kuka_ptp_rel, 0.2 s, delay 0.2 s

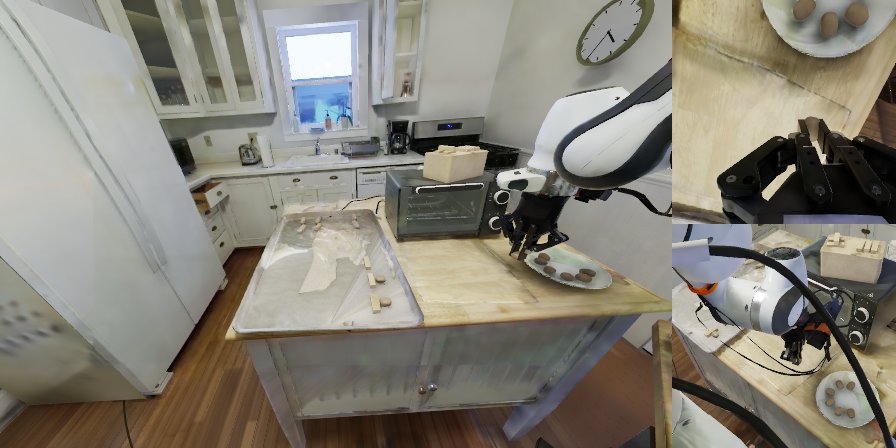R joints -33 -7 14 -161 0 155 -90, 354 -126 88, 1 -1 -100, -94 33 -1, 15. Camera 298 483 428, 71 -53 -47, -63 -78 -7

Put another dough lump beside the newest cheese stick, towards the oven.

PTP_REL {A1 1.29, A2 2.46, A3 1.83, A4 2.96, A5 -1.67, A6 -0.47, A7 5.99}
GRIP(0.0)
